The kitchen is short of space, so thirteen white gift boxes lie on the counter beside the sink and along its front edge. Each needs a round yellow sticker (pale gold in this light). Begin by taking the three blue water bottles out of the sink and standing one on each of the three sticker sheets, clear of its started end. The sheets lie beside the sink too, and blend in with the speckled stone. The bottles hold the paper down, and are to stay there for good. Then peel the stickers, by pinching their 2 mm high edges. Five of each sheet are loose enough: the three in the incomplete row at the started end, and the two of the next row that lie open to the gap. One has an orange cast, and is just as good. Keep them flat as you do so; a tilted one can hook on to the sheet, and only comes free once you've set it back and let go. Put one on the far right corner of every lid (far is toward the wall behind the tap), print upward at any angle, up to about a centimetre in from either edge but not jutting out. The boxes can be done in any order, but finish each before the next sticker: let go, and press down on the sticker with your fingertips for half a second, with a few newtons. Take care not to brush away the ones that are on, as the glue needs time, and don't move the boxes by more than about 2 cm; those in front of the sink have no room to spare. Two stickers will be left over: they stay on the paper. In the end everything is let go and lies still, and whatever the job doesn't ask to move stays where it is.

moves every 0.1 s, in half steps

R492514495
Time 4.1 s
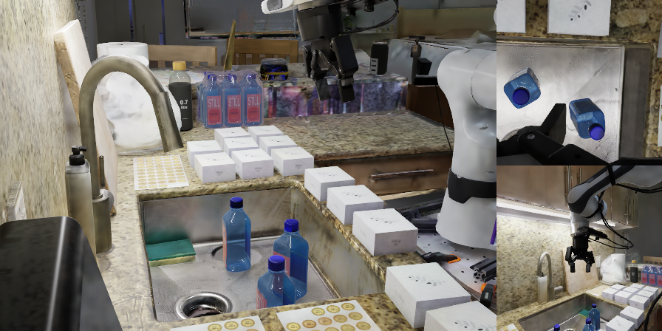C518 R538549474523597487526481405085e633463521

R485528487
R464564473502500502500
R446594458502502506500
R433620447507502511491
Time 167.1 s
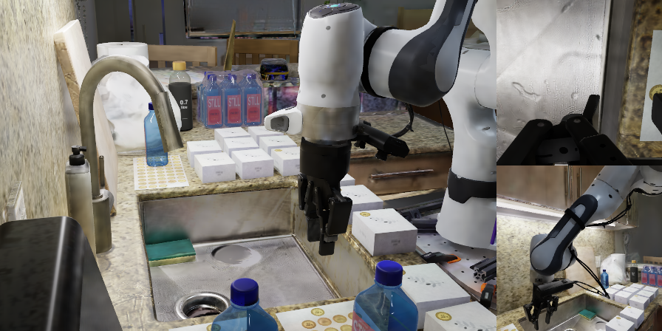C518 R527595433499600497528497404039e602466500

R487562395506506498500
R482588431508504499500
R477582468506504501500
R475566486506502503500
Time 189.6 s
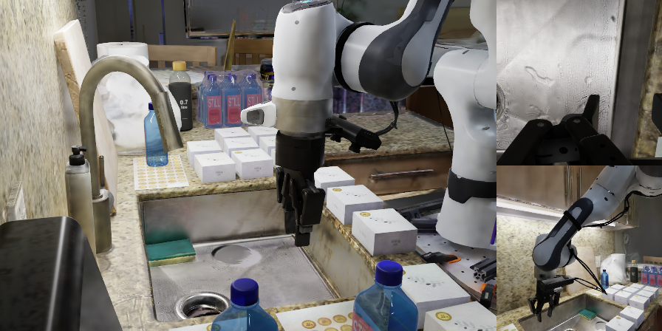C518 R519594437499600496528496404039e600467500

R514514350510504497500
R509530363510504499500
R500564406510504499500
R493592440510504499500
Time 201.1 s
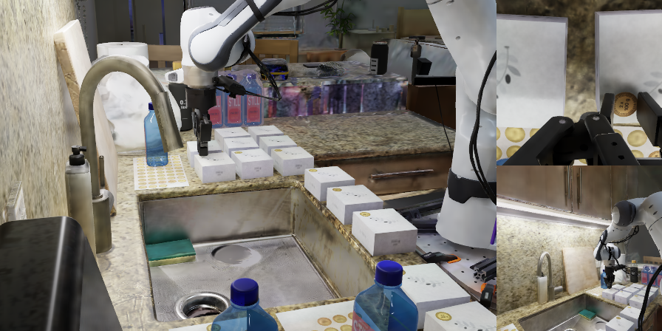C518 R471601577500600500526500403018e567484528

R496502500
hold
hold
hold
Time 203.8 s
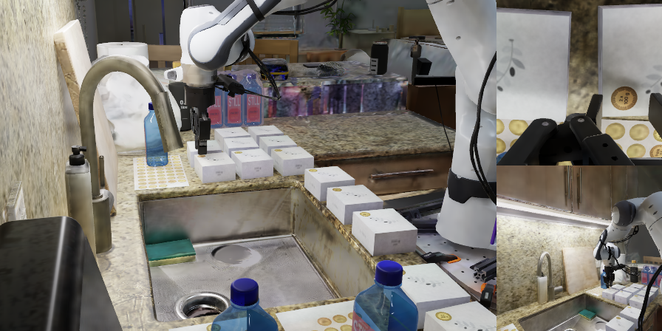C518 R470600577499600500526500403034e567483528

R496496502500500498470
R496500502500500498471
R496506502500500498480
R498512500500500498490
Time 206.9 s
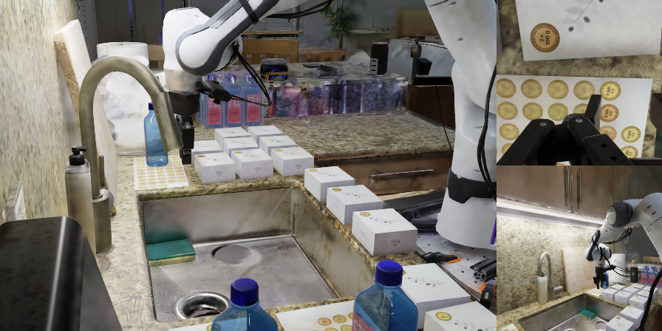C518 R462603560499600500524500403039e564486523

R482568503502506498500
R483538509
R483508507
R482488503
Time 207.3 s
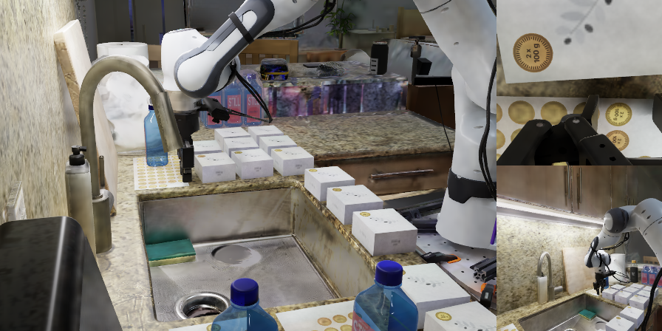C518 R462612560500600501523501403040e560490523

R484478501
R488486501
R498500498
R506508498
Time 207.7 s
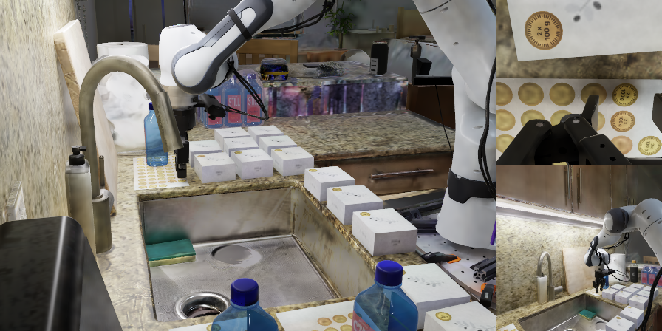C518 R459609561498600501522501402040e560490524

R508514497
R508514497
R508514495
R506512496
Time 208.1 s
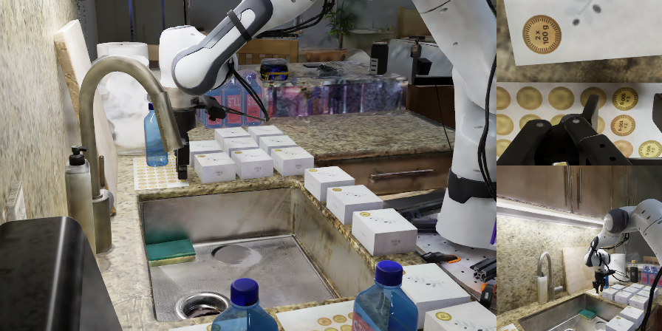C518 R459610561499600501521501402040e559490524

R506508498
R504508498
R504506498
R504506498
R504506498
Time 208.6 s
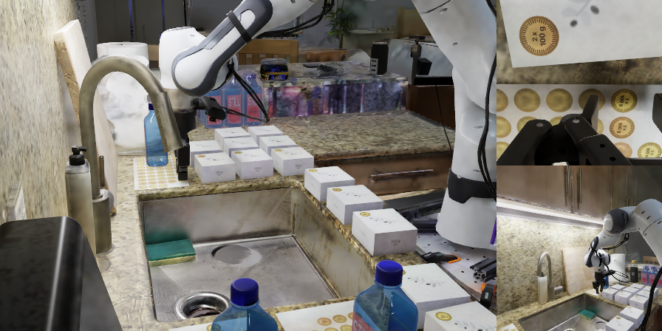C518 R459611561499600501521501402040e559491524

R504504500
hold
hold
hold
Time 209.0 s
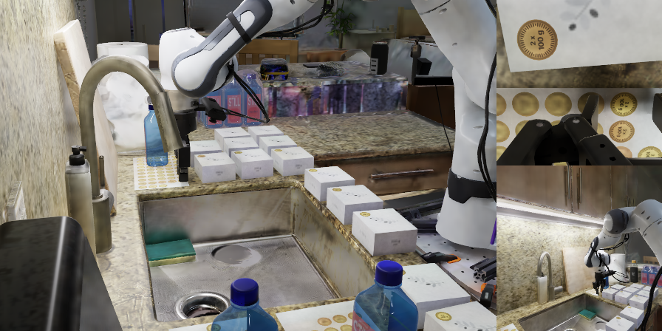C518 R460612560500600500521500402040e559491524

hold
hold
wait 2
R500504500500500500493
R498510500500500500493
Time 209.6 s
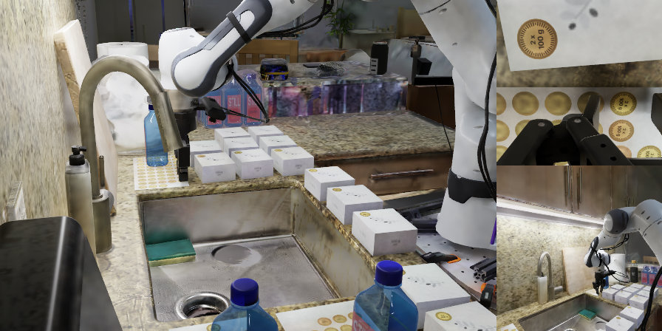C518 R460612560500600500521500402036e559491524

R498512500500500500492
R496514500
R496510500
R496506500
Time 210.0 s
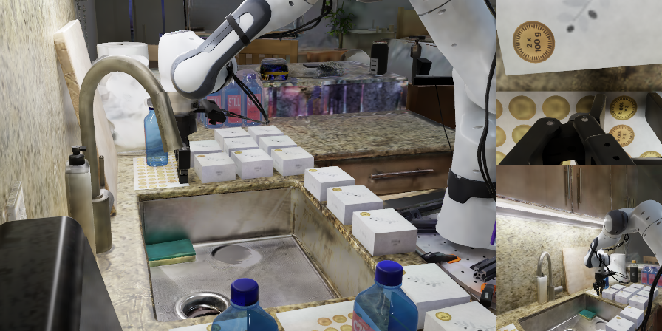C518 R460613560501600500521500402031e558491524

R496504500
R496504500
R496504500
R496504500
R496504500
R496504500
R496504500
R496504500
R496504500
R496504500
R496504500
R496502500500500500478
R496500500500500500478
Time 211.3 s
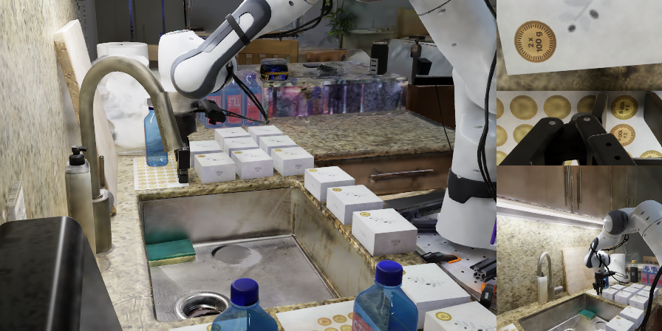C518 R460613560500600500521500402023e558491524

R496498500500500500481
R500500500500500500491
R506490498500500500491
R514480497500500500491
R514466497
R514452497
R514432497
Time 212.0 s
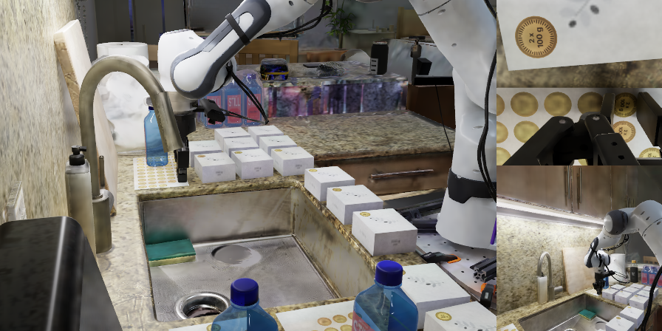C518 R459612560500600500521500402018e559491524

R514414497
R516404497
R524404496
R530420498500500494490
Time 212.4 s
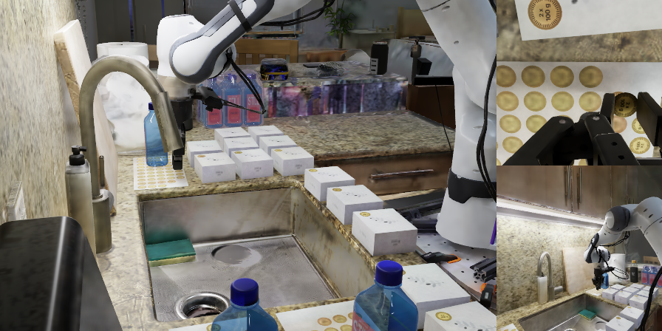C518 R457603560496600499521500402018e561488524

R534434499501500492490
R534454501501500490490
R534466503503498490490
R535472505503498490490
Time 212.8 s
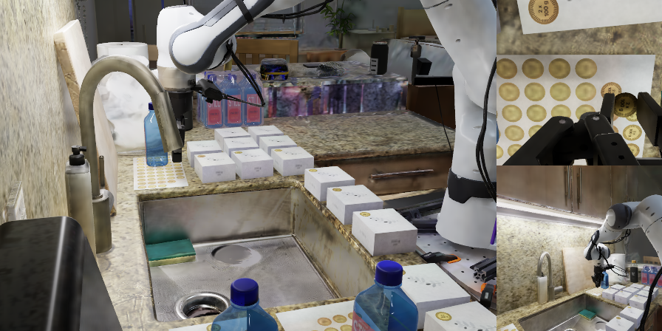C518 R457599559496600499520499402018e563487524

R535474505503498492490
R533474505503498492490
R533474505503498492490
R528474504503500494490
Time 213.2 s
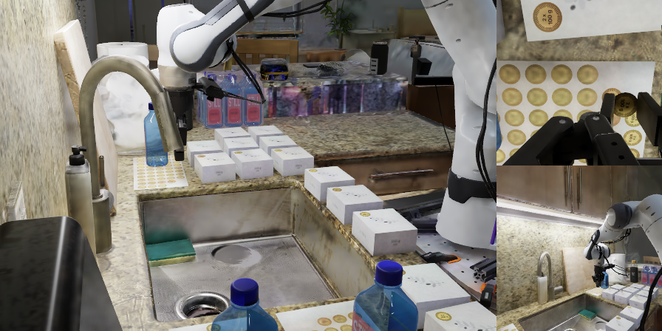C518 R459598560499600499521500402018e563486524

R522480500
R516488497
R512500495
R508506495
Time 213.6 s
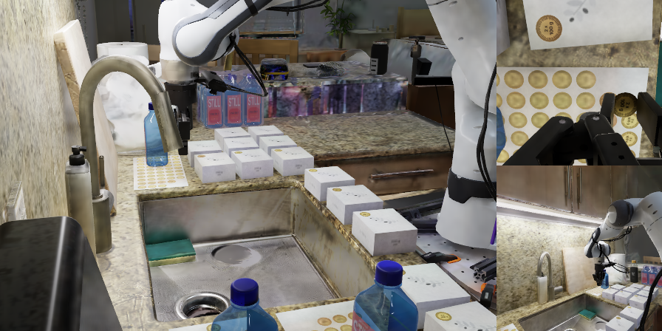C518 R461595560500600500521500402018e565484523

R504508500
R498506502
R494502502
R492500503
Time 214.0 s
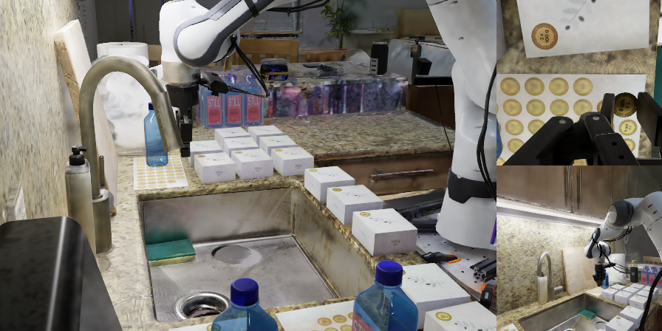C518 R462596560501600500521500402018e565484523

R492500503
R492500503
R494500502
R496500500
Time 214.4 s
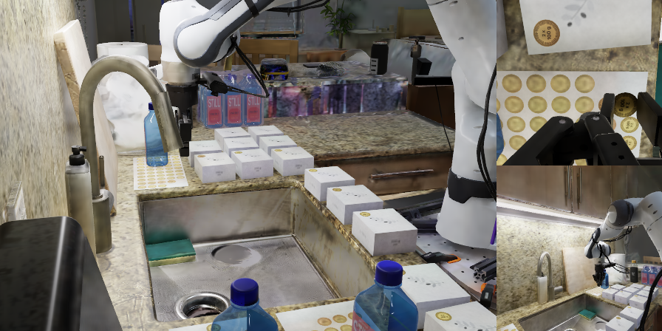C518 R461596560500600500521500402018e565484523

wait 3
R511500515
R525500530
R558498565
R586496593
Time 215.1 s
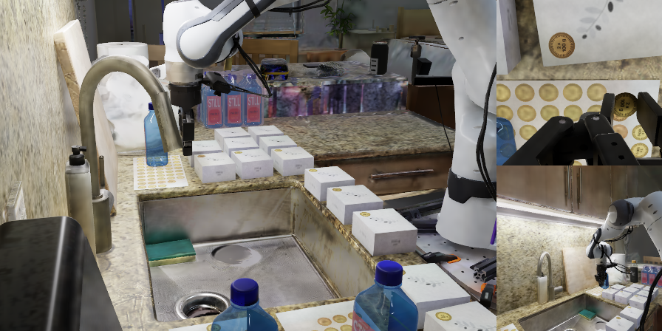C518 R464596565500600501519501402018e567483524

R610490615
R623486624
R627484622496494500490
R626484616496494500490
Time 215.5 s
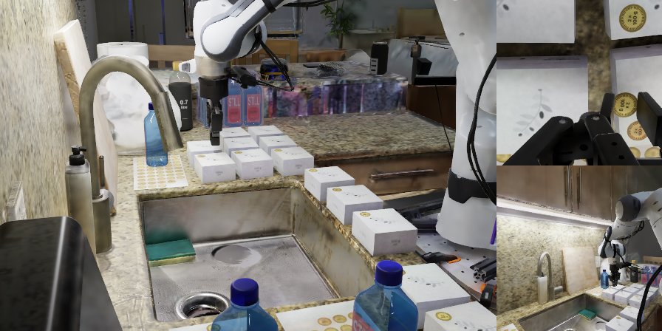C518 R481596586501600501519501402018e573479530

R624486612496494500490
R620486612498494502490
R618488613498494502490
R616490613
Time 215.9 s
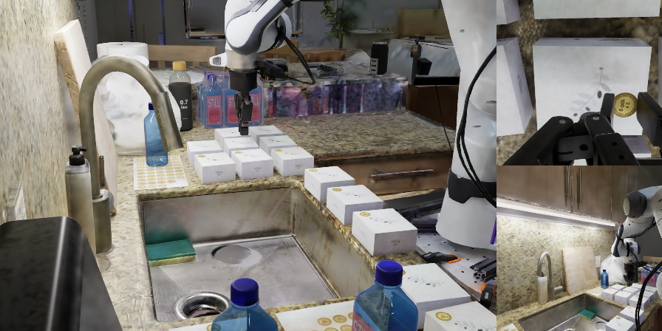C518 R499594605501600501519500402018e579476535

R603502600
R587512587
R555526554
R526536526
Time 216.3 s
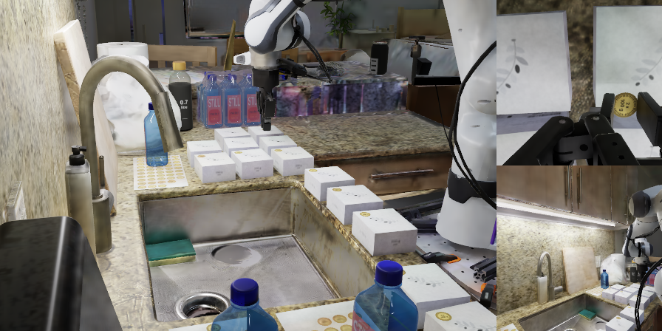C518 R513596618502600501520501402018e582475539

R504530506496496504490
R492522499
R488514499496498504490
R486508499496498504490
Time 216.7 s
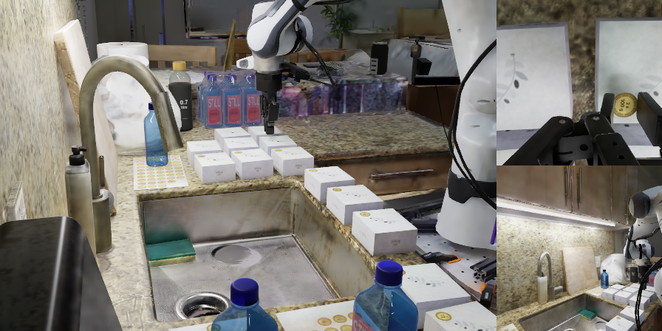C518 R515598619502600501520500402018e582476539

R486512499496498504490
R486516499496498504490
R488518501
R490518503
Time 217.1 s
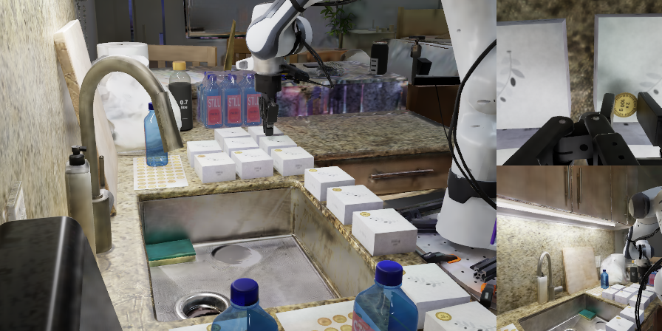C518 R514599618502600500521500402018e582476540

R490516503
R490514503
R490510503
R490508503
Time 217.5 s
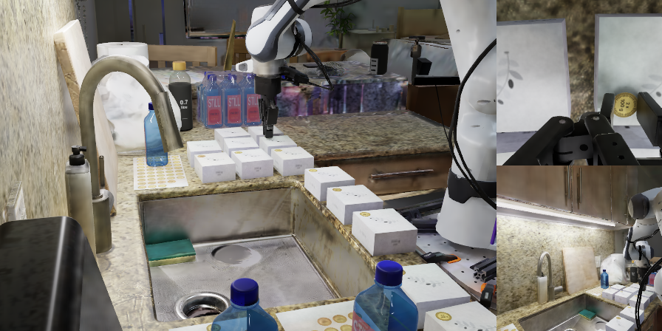C518 R514601618502600500521500402018e581477540

R492506503
R492504505
R492504505
R494502504
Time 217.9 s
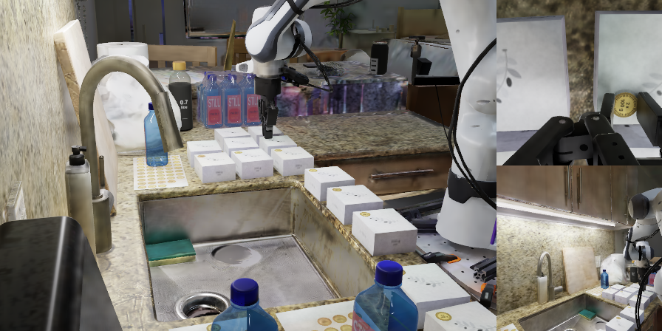C518 R514601618501600500521499402018e581477540

R494502504
R494500504
R496498504
hold
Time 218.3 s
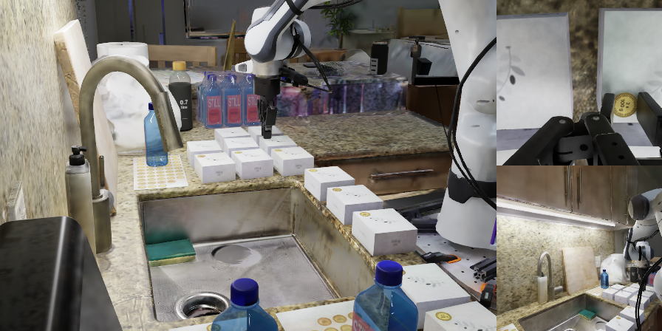C518 R513602619500600500521500402018e580477541

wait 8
R502502498
R502504498
R502504498
R502504498
R502502498500500500522
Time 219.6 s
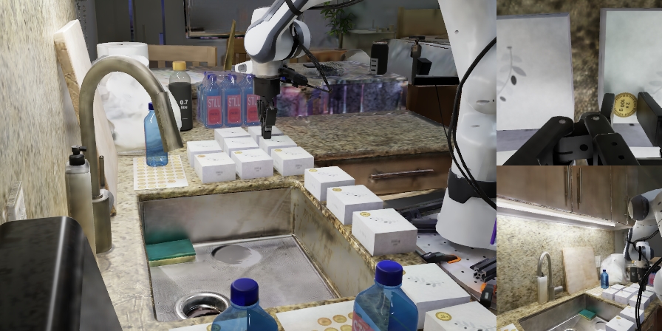C518 R513602619501600500521499402018e580477541

R502500498500500500522
R504488496500500500522
R505474494500500500513
R504470496
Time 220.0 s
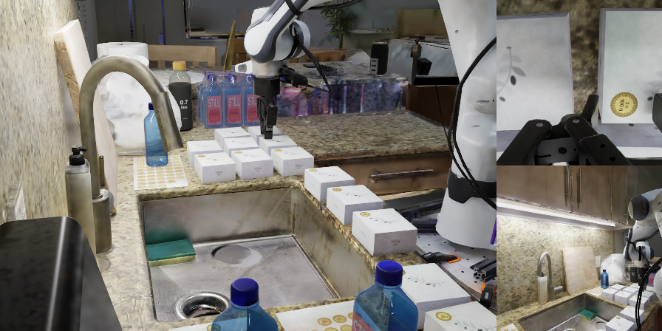C518 R513601619501600499521499402040e580477541

R502468498
R500474500500500500494
R500482504502500500494
R500492504502500500466
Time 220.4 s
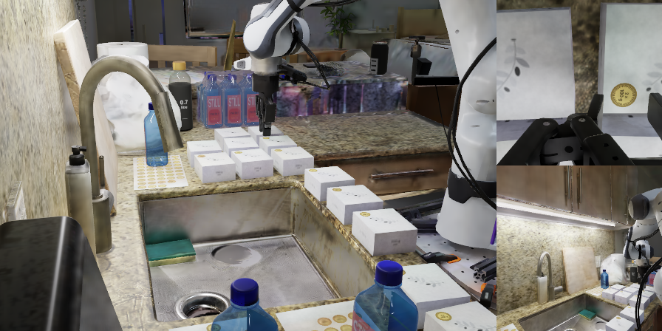C518 R512599619500600499521499402033e581477541

R500500504502500500471
R502506504502500500473
R502510504502500500483
R504516502502500500493
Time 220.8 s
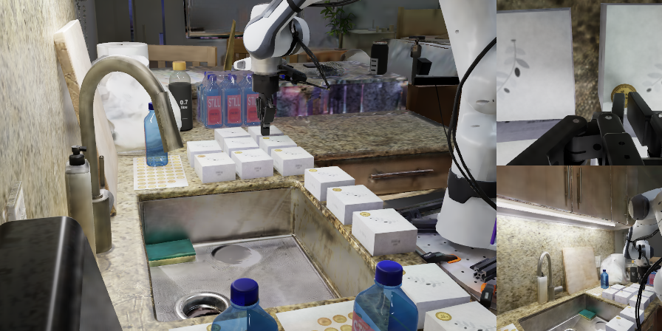C518 R512600619500600499521499402004e580477541

R504518500
R506520500
R504516500
R502512500
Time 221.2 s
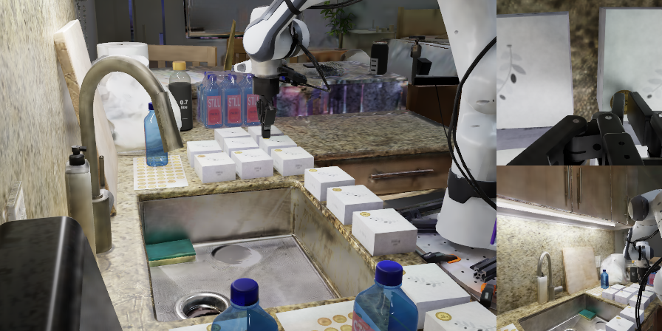C518 R513601619501600499521498402004e580478541

R502512500
R502512500
R502510500
R504510498
R504510498
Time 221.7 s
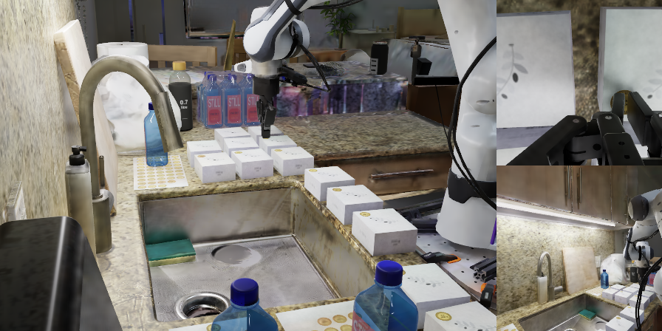C518 R512601619501600499521499402004e580477541

R504510498
R504510498
R504510498
R504510498
R504510498
R504510498
R504510498
R504510498
R504510498
R503490494
R501472492
R479454462
R456436433
R427440396
R409450369
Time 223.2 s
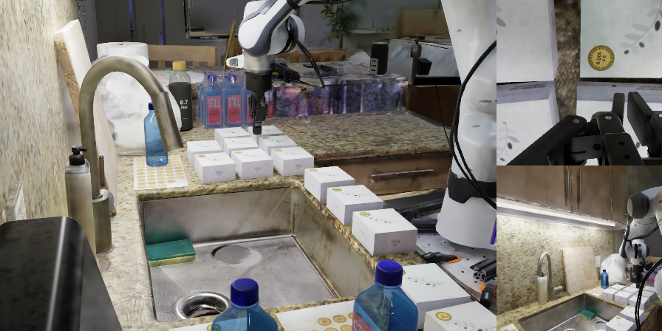C518 R504597611498600499522500402004e580476538

R402464358502502496514
R402476358501502494509
R403482366501504494514
R401482374503504494505
